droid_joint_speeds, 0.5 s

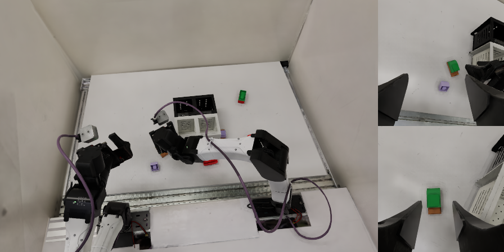R joints 65 112 80 -5 32 22, 289 132 129, 77 40 -51, 46 -89 0, 45. L joints -10 26 47 -46 -10 -27, 199 283 252, 91 1 -41, 16 -92 34, 86. Camera -184 49 966, 53 -3 -85, -10 -100 -2

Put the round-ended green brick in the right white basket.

[0.01, 0.15, -0.06, 0.21, 0.00, -0.02, 0.48, 0.00, 0.00, 0.00, 0.00, 0.00, 0.00, 0.00]
